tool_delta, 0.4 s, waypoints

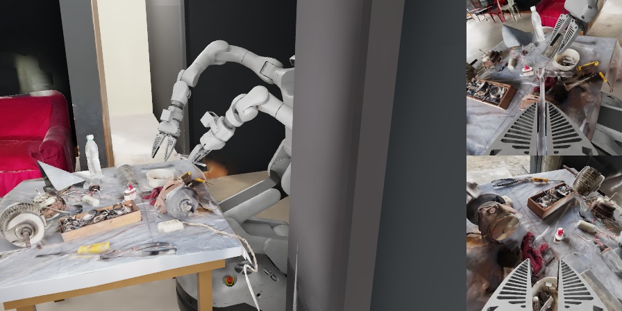R -334 644 1749, -28 80 -53, -95 -15 27, 52. L -165 587 1551, -61 73 30, 63 22 75, 13. Base. Camera 800, 0 34 94, 100 0 0

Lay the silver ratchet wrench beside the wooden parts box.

R537543553494505531508 L460381528523492457487 B500500500
